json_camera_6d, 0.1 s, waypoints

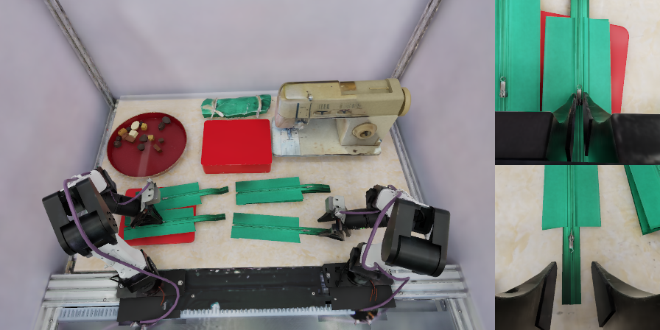R 231 195 942, -88 18 45, 9 -85 51, 41. L -281 174 959, 80 28 53, 15 76 -64, 8. Camera 954, -2 -51 -86
{"right": {"position": [0.231, 0.195, 0.942], "rotation": [-0.475, -0.490, -0.731, 0.090, -0.853, 0.514], "gripper": 0.041}, "left": {"position": [-0.281, 0.174, 0.959], "rotation": [0.577, -0.590, -0.565, 0.152, 0.757, -0.636], "gripper": 0.008}}

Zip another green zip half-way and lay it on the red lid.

{"right": {"position": [0.231, 0.195, 0.942], "rotation": [-0.476, -0.490, -0.730, 0.088, -0.853, 0.514], "gripper": 0.042}, "left": {"position": [-0.280, 0.171, 0.959], "rotation": [0.566, -0.589, -0.577, 0.154, 0.763, -0.628], "gripper": 0.000}}
